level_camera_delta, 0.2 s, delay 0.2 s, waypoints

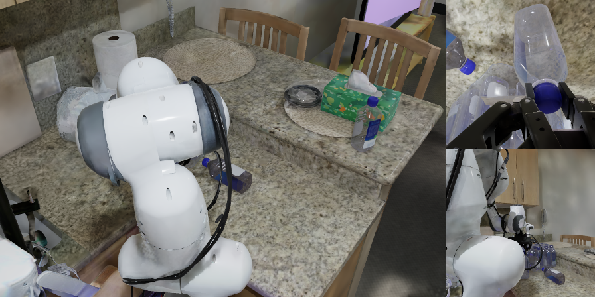R -168 814 1019, -8 90 42, -98 0 -18, 31. Camera 984, 0 62 78, 100 0 0

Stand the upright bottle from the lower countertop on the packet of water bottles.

R501475498500500499469
